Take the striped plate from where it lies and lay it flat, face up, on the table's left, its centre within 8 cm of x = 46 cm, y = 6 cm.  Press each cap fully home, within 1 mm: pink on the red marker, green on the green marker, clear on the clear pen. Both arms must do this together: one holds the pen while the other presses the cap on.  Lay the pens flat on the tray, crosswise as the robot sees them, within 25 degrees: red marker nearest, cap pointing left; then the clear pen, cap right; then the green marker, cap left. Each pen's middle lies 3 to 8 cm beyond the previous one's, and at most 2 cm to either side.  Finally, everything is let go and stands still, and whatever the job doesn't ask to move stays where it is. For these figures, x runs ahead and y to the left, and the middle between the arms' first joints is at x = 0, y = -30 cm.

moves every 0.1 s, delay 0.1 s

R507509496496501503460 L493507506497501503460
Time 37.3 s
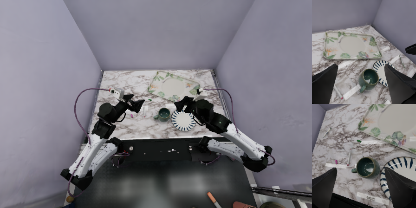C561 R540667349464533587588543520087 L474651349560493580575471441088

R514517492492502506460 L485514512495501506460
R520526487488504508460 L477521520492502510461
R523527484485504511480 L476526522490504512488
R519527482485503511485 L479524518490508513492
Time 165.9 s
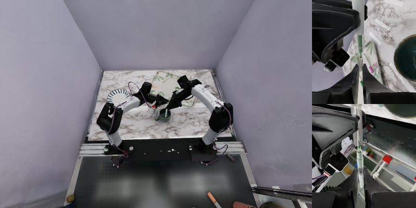C561 R518686347427564476567559455008 L522694362593521472468585457008

L500499496498502499492
L500499497
L500500498
L500500498
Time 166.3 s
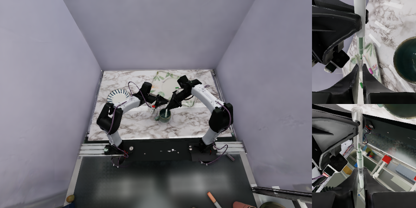C561 R518687346427564476567559455008 L522693361593520470468584457008

L500500498
hold
hold
hold
hold
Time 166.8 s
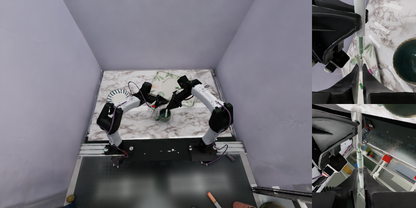C561 R518686346427564475567558454008 L522693361593520469468584456008

R499500502
R499500502
R499501502
R499501502
R499501502
R499502504501501499492 L500500500501500499492
R499503505501502498492 L500500500502501499492
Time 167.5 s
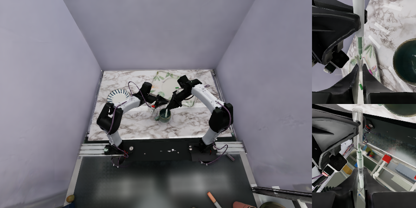C561 R518686346428564475567558454008 L522693360593519469468584456008

R499504507501504497492 L500500499503501499492
R499505509501505497492 L500501498503502499492
R499506509500505497492 L499500496504502498492
R499505508500504497492 L499498495504502498492
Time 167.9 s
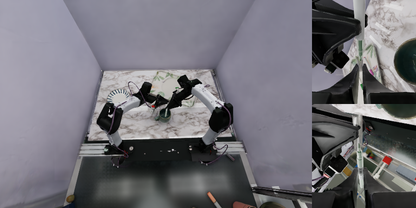C561 R518687348428566478567557453008 L522693361593519469468585458008

R500506507501503497492 L499497493503502498492
R500506507501503498492 L499494491503502498492
R500505508501504498492 L499492490503502499492
R500505508501504497492 L499491488
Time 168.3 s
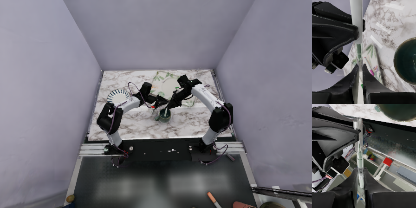C561 R518687348429567478568556452008 L522693360593519469469586459008

R500505507500503498492 L499490487503502499492
R500505506499502499492 L499490486504502498492
R501505505499500500492 L499492488503504497492
R501504504500498500492 L500492490502505497492
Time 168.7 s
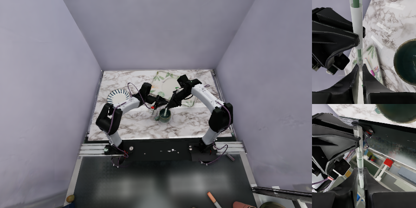C561 R518688349429567479567556451008 L522693359593519469469586460008

R501504505503499500492 L500492491500505498492
R501505505505499499492 L501491490498505498492
R501505505506501499492 L501491490497504499492
R500505505507503498492 L501491490497503500492
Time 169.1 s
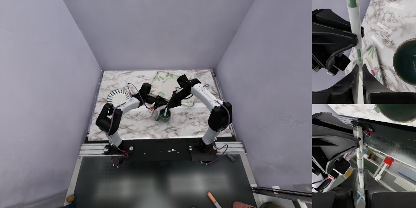C561 R518688349430567477568555452008 L522693359593519469469586460008

R500505505505504497492 L500491490498501500492
R500504506504505497492 L500491491499500501492
R501503506504504499492 L501491491500501500492
R501503506503502500492 L500491491502502498492
R501503504503501500492 L500490491502502498492
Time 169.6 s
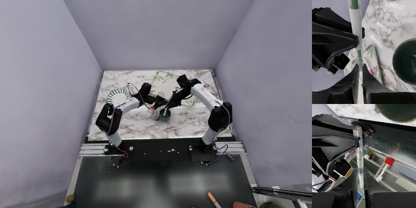C561 R518688349430568478568554450008 L522693359593519469469586459008

R501503504504501500492 L500490491502502498492
R501503504503501500492 L501490490502503499492
R501503504503501500492 L500490490501503499492
R501503504503501500492 L500490490501503499492
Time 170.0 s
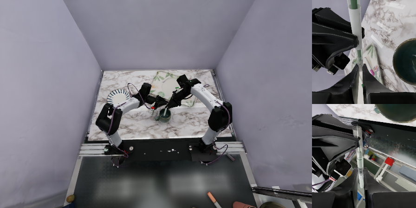C561 R518688349430568478568554450008 L522693359593519469469586460008

R501504504503501499492 L500491492
R502504504503501499492 L500492492
R502504505504501499492 L501493493501502498492
R502505505503501499492 L501493494501503498492
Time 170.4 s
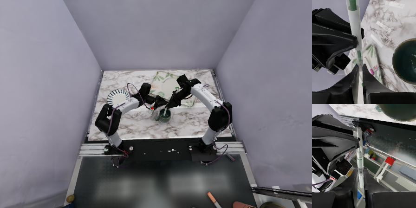C561 R517687349429567478567555450008 L521692359593520470469586460008

R502505505503501498492 L502494495501503498492
R502505503 L502496496
R502505503 L502497496
R502505503 L502497496
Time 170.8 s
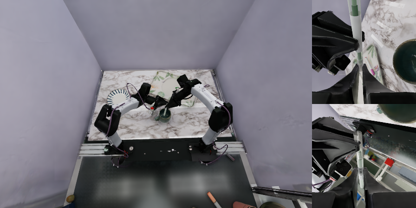C561 R517687349429567479567556451008 L521692358593520470469586460008

R502505503 L502497496
R502504502 L502497497
R502504503 L502497497
R502504503 L502497497
R502504503 L502497497
R502504503 L502497497
R502504503 L502497497
R502504503 L502497497
R502504503 L502497497
R502504503 L502497498
R502504503 L501497498
R502504503 L501497498
R501504503 L501497498
R501505503 L501498498
R501505503 L501498498
R501505503 L501498498
R501505503 L501498498
R501505503 L501498498
R501505503 L501498498
R501505503 L501499498
R501505503 L501499498
R501505503 L500499498
R501505503 L500499498
R501505503 L500499498
R501505503 L500499498
R500503502500500499492 L500499499500500499530
R500501500 L500500500501500500530
L500500501501500500527
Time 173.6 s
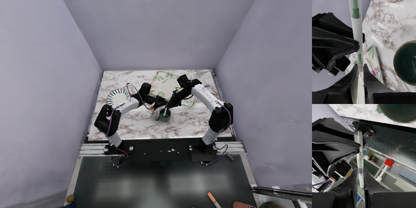C561 R518688350429568481567556452008 L522691357593518467469587461022

R496498494497498502492 L497504511503495502500
R495499494496498502492 L492503513503493502500
R495499493496498502492 L486502515503491502500
R494499493496497502492 L475500519503488502500
R494499493496497502492 L465498523504485502500
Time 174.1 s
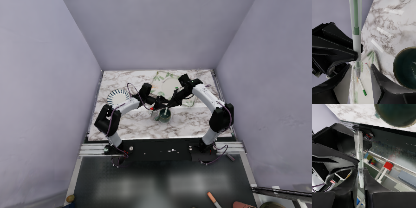C561 R519688351430569483567556452008 L522690355592517464469587461037

R503497500496500501492 L456496527506481502500
R511496507495503499492 L453498530507478502500
R520498515493508496492 L451507538505473506500
R526500522493512493492 L452513542502472508500
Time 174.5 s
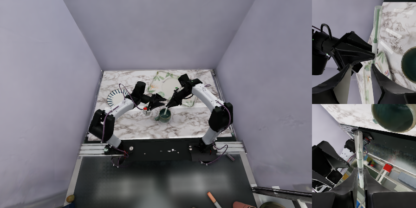C561 R520690354432571485568555451008 L514680354593510466478592467037

R523499520494511493492 L460516542500473509500
R521501520493512492492 L469523537498476510500
R520503521492513492492 L477530533495478511500
R517502519492513493492 L481535531494479512500
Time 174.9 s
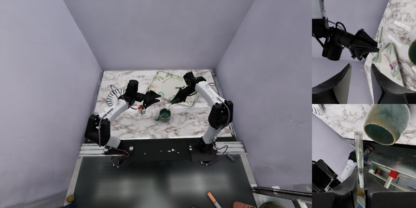C561 R529695364437577494565548441008 L507674357596508473484595472037

R519504520492514492492 L482536532493479512500
R521505523493515491492 L482536532493479512500
R518502522494514493492 L482536532493479512500
R519503525494515492492 L484534531494480512500
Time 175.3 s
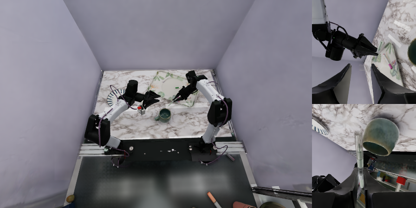C561 R536700373446584500560538430008 L505676358596509475484594469037

R519505526494516492492 L489527528497482511500
R517503524495514493492 L494521524499484510500
R519505526494515493492 L497517521501487508500
R520505528494516492492 L498513519502489507500
